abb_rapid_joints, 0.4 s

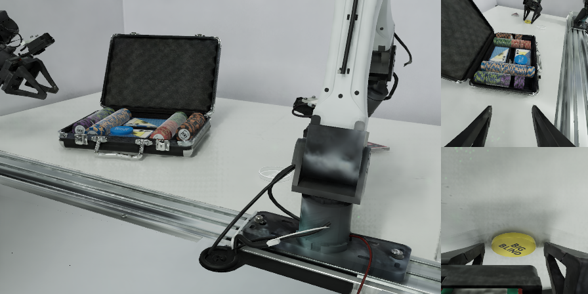R joints 4 106 52 -22 -29 -61, 338 -298 14, 20 49 -85, -93 37 0, 71. L joints 8 51 23 -37 52 60, 187 293 113, 34 -75 -57, -91 -42 0, 61. Camera -497 -514 318, 84 44 -32, 47 -88 1
T_ROB_R: MoveAbsJ [3.6,105.5,52.4,-21.7,-28.5,-60.7], vmax, fine, tool0;
T_ROB_R: g_MoveTo 70.9;
T_ROB_L: MoveAbsJ [7.5,51.1,22.7,-37.0,52.0,59.7], vmax, fine, tool0;
T_ROB_L: g_MoveTo 61.4;

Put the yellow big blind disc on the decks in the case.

T_ROB_R: MoveAbsJ [4.0,105.8,51.8,-20.5,-27.8,-59.3], vmax, fine, tool0;
T_ROB_R: g_MoveTo 59.9;
T_ROB_L: g_MoveTo 61.8;
